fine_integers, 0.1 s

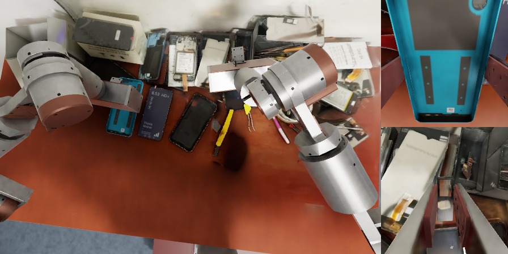R 645 11 82, 53 8 -84, 19 -98 2, 14. L 509 310 84, 0 1 -100, -11 -99 -1, 76. Camera 399 61 661, 11 9 -99, 9 -99 -8
64504,1116,8221,-29696,-2891,-8721,1448,50920,30957,8445,-31294,1680,83,7648

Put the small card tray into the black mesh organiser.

65365,565,8045,-29742,-2218,-9030,941,50902,30976,8425,-31290,1660,90,7067
